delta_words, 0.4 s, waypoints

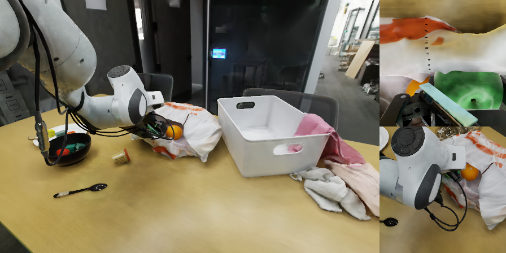R -158 396 720, 15 86 49, -85 -14 50, 77. Camera 455, -1 46 89, 100 3 0

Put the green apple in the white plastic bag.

R right 2 down 14 away 16 tipright 1 close 40
